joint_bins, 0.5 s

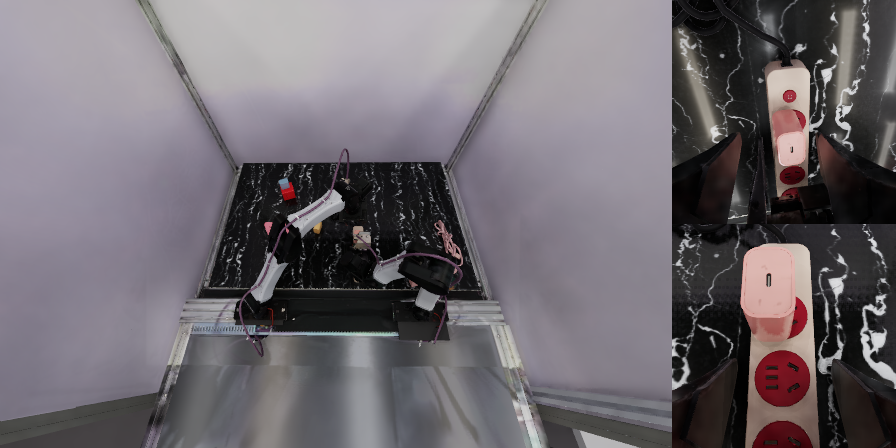R joints 62 99 29 26 55 37, 260 -81 23, 92 -1 -39, -1 -100 2, 75. L joints -47 131 124 -64 -7 -44, 340 -57 112, 31 -15 -94, -6 -99 13, 63. Camera -168 -2 964, 50 2 -86, 1 -100 -2

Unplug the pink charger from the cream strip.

128 128 128 128 128 128 220 122 170 182 97 131 121 184
